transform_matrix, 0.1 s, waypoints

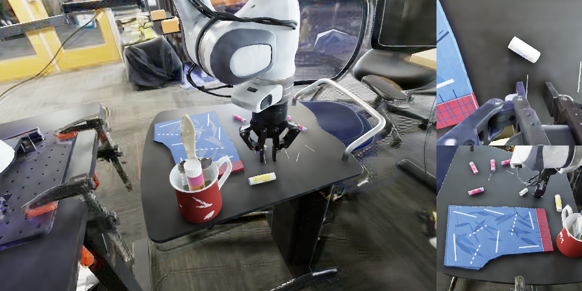R 576 -30 13, 0 0 -100, 95 -31 0, 25. Camera 355 -441 414, 18 77 -61, 95 -30 -9
matrix: 0.311 0.950 -0.003 0.576 0.950 -0.311 -0.003 -0.030 -0.004 -0.002 -1.000 0.013; gripper: 0.025

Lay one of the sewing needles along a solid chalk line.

matrix: 0.315 0.949 -0.008 0.575 0.949 -0.315 -0.006 -0.030 -0.008 -0.006 -1.000 0.010; gripper: 0.000
